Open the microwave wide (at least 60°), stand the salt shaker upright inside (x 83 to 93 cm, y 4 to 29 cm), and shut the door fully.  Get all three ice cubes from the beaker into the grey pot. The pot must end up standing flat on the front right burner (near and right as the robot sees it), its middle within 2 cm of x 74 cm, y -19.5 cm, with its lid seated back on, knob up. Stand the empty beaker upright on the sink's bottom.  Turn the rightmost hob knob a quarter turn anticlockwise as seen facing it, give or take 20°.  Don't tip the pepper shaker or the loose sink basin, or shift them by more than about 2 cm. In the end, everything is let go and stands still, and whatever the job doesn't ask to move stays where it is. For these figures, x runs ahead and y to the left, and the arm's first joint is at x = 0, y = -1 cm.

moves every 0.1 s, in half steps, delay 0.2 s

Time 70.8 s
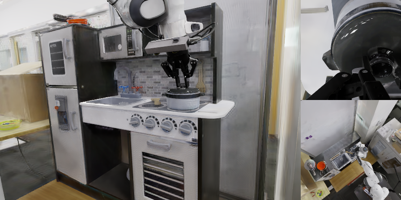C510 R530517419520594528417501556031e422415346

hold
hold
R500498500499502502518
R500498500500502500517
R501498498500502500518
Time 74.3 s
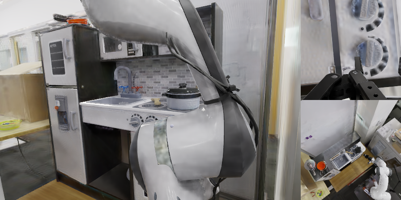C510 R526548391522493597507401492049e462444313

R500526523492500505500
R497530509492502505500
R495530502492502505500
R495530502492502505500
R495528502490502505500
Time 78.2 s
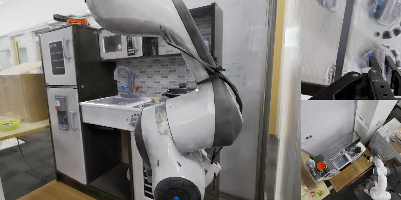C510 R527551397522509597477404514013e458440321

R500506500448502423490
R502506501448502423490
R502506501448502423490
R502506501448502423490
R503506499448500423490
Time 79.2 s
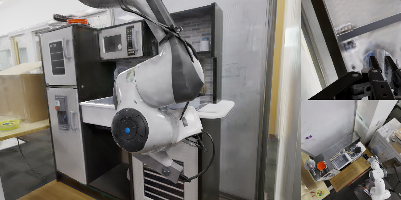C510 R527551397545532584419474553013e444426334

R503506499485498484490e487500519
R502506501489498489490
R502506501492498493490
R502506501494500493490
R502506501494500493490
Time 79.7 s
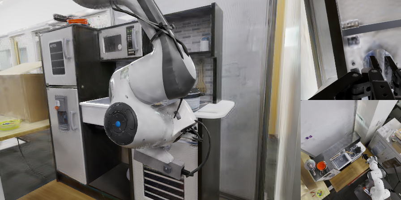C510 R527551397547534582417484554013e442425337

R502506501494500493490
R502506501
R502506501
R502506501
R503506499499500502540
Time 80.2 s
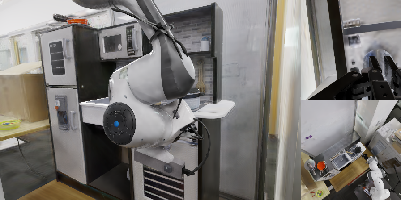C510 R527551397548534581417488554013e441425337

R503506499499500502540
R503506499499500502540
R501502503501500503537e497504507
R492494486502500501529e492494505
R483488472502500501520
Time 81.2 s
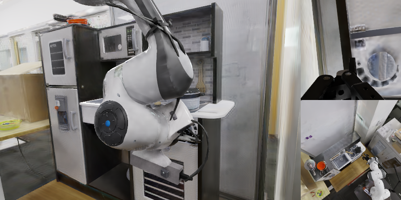C510 R525551387550536579418489556061e440422336

R460466481504494501500
R469474497506494502500
R477480500506494500500
R481484499506494500500
R484484496506494500500
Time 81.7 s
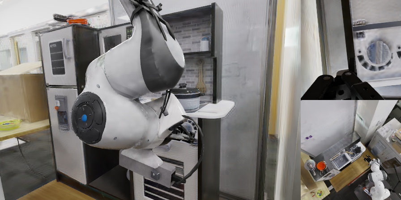C510 R521548382550536579418490557061e436417335

R487486495504496501500
R493490497
R496492500
R497496503
hold
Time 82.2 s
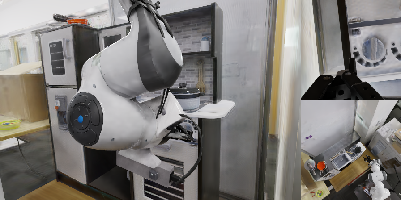C510 R519546381548535580417489555061e436416335

hold
hold
R503502499
R503502499
R503502499
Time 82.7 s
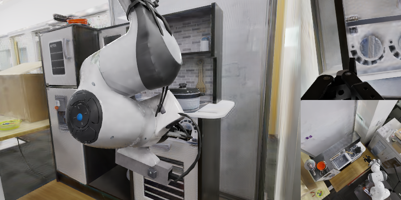C510 R518545382548535581417488555061e435416335

R502502501
hold
hold
hold
hold
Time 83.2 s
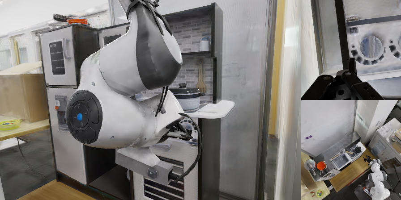C510 R518545382548535581417488555061e435416335

hold
hold
hold
hold
hold
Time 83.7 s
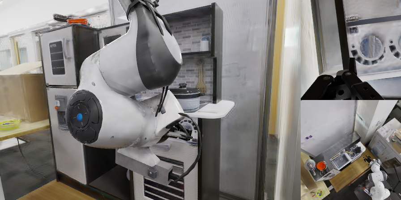C510 R518545382548535581417488555061e435416335

hold
hold
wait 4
R502504501
R502504501
R500504500
done
